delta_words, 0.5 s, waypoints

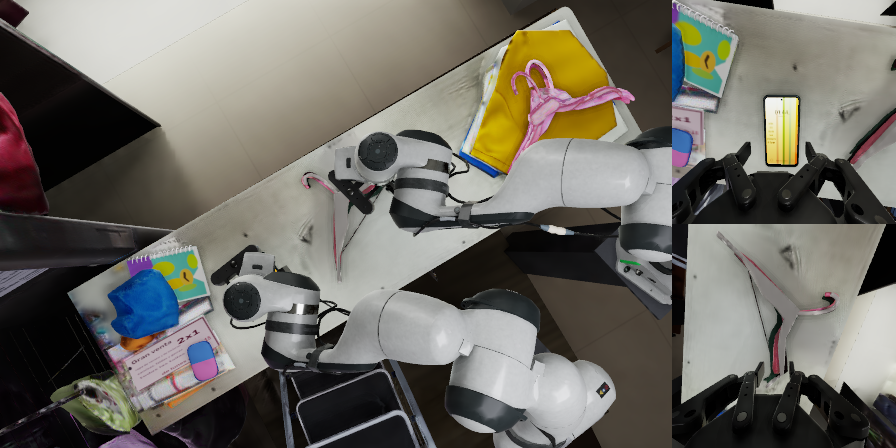R 91 1365 174, 5 100 1, -71 3 71, 45. L -169 1399 -96, 0 100 0, 78 0 62, 89. Camera 1472, 0 100 4, 100 0 0

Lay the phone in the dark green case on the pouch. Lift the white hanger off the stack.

R left 8 down 65 away 4 tipaway 0 close 1 L down 65 away 3 tipaway 0 close 1
